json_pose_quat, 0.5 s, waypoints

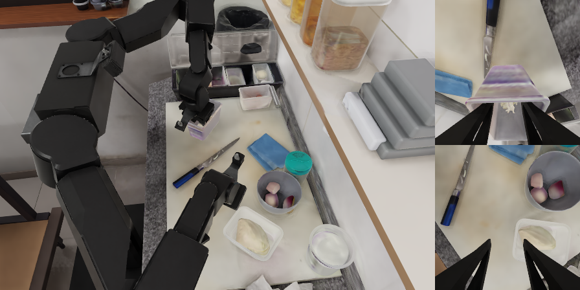R 352 -183 166, 24 35 -90, 82 -57 -1, 50. L 292 114 171, 11 14 -98, -79 62 0, 42. Camera 266 -625 922, 7 64 -77, 99 -12 0
{"right": {"position": [0.352, -0.183, 0.166], "rotation": [0.105, -0.865, -0.452, -0.192], "gripper": 0.050}, "left": {"position": [0.292, 0.114, 0.171], "rotation": [0.080, -0.435, 0.896, 0.037], "gripper": 0.042}}

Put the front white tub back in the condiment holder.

{"left": {"position": [0.284, 0.160, 0.177], "rotation": [0.009, -0.479, 0.877, -0.026], "gripper": 0.065}}
